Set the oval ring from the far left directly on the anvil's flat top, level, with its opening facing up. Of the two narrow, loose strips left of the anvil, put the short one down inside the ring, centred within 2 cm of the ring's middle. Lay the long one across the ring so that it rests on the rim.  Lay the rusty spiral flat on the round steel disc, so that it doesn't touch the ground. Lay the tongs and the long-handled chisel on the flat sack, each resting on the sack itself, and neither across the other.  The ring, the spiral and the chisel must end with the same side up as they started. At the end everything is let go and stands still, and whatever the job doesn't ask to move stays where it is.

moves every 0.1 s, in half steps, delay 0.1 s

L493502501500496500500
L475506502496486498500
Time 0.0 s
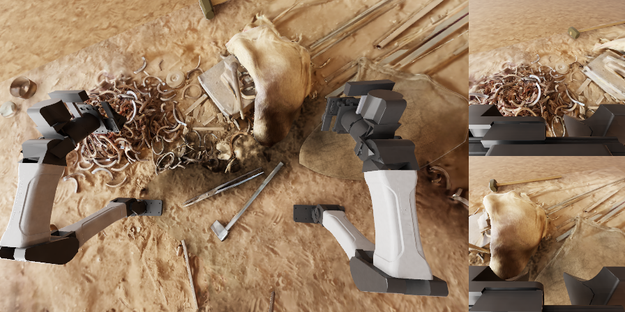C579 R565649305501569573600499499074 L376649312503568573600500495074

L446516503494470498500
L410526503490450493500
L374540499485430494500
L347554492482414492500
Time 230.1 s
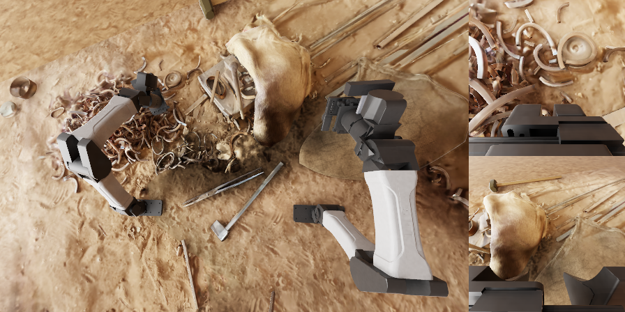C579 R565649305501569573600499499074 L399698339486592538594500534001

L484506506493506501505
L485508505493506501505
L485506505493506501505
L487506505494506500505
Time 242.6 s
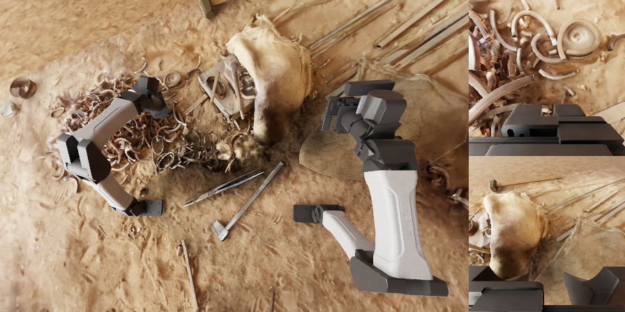C579 R565649305501569573600499499074 L400700334488593535595501530001

L497506492502496501505
L497506492502496501505
L497506492502496501505
L497506492501496503505
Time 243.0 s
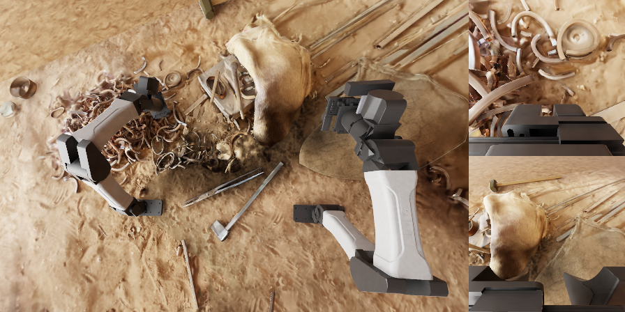C579 R565649305501569573600499499074 L400701334488593536595501530001

L497504492499496502505
L497506492498496504505
L497508492497498503505
L497510492497498503505
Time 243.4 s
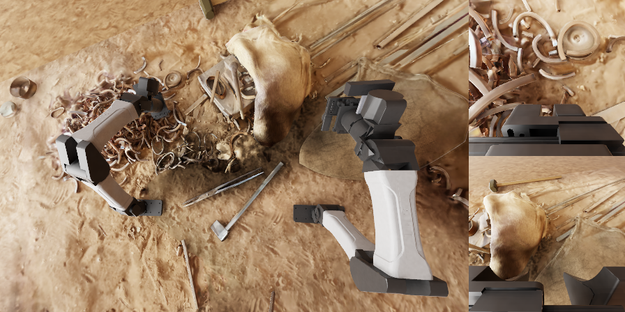C579 R565649305501569573600499499074 L400701334488592537595500532001

L497512492497498503505
L497514492497498503505
L496514494497500503505
L495514496497500503505
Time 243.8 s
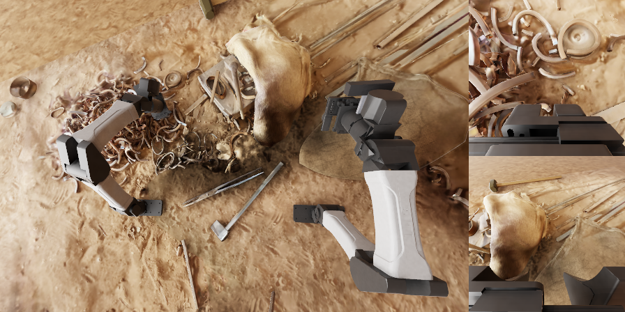C579 R565649305501569573600499499074 L400701334488592537595500532001

L495516496497500503505
L495516496497500503505
L495518496497500503505
L495520496497500503505
L495522496497500503505
L500500500500500500505
L500500500500500500505
L500500500500500500505
L501498498500500500505
L499496497500500500505
L499494497500500500505
L499494497500500500505
L499480497499500502505
L499468497499500502505
L499454497499500502505
L499442497499500502505
L498430499499500502505
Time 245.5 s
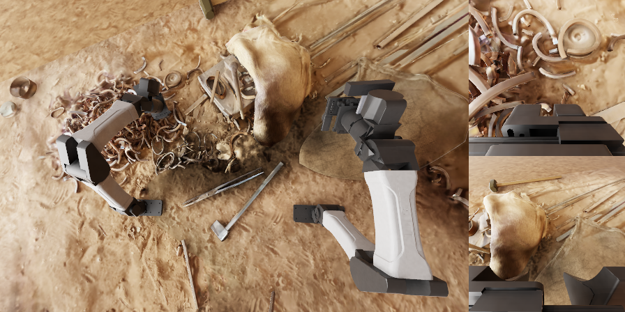C579 R565649305501569573600499499074 L400701333487592536595500532001

L499420502501500503505
L499426502501508503505
L499434497498514504505
L498446495496520505505
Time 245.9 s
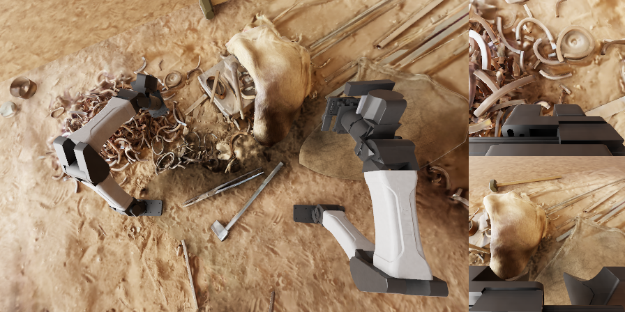C579 R565649305501569573600499499074 L400696334487593536595501532001

L498454495495526507505
L500458496496530505505
L502464496494532504505
L504466495494534504505
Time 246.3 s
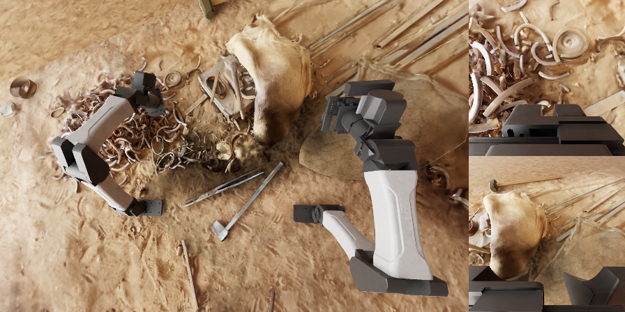C579 R565649305501569573600499499074 L399693334487593535597505524001

L503466497495534502505
L505470498493534501505
L506472496491534501505
L505472498493534501505
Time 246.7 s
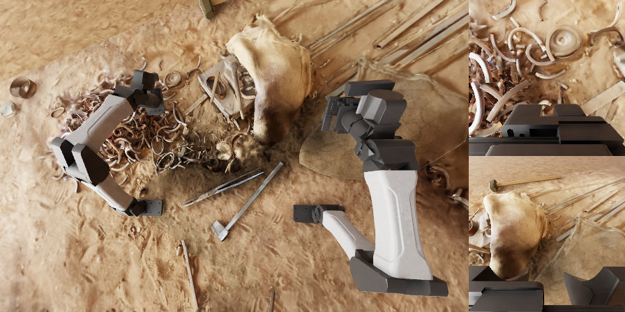C579 R565649305501569573600499499074 L399692334489593535599507511001

L503478497491534501505
L503484493490534502505
L502484494488534502505
L502486496490534502505
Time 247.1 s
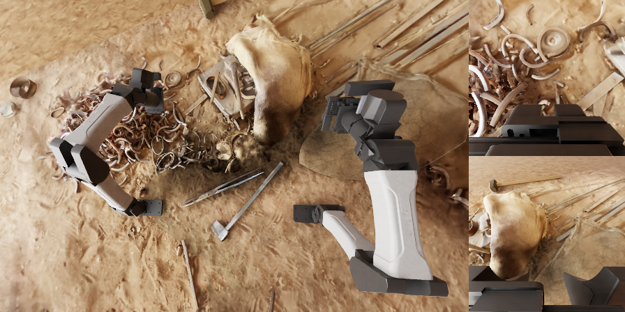C579 R565649305501569573600499499074 L399690334493593535600508498001

L502488496488534502505
L500494494488534503505
L500496494488532503505
L500500494486532503505
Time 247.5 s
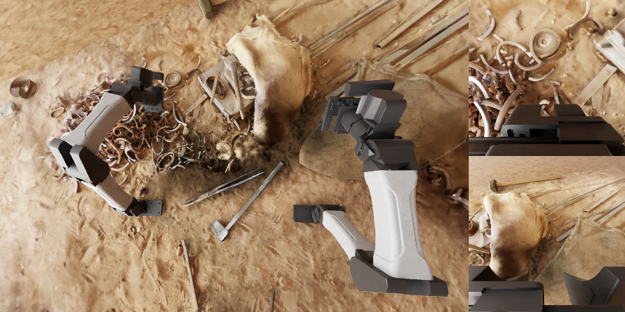C579 R565649305501569573600499499074 L399688334496594534598510485001

L500502494485532505505
L500502494485534505505
L500500494485534505505
L501500492486534503505
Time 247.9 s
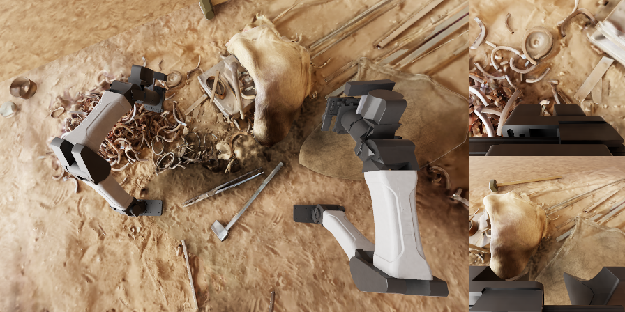C579 R565649305501569573600499499074 L399688335498595532595512473001

L501500492486534503505
L501500492486534503505
L500500494486534503505
L502502494486534503505
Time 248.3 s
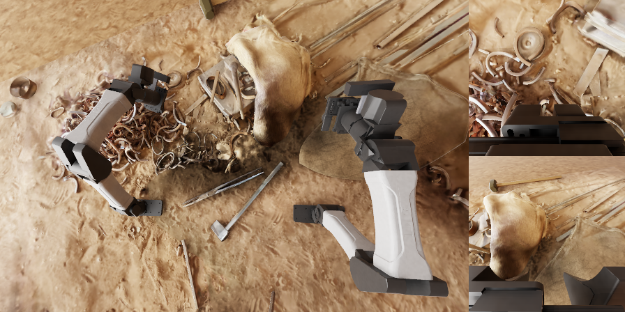C579 R565649305501569573600499499074 L399688334500596530591512460001

L501502492486534503505
L501502492486532503505
L501500492486532503505
L503500493486534503505
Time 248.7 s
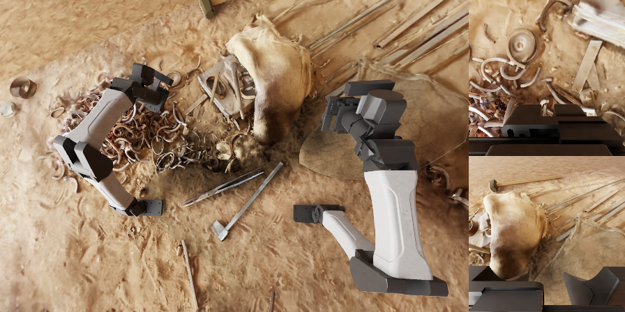C579 R565649305501569573600499499074 L399688334502596527585513449001

L503500493488534503505
L503502493486534503505
L504502491486534503505
L505502493486534503505
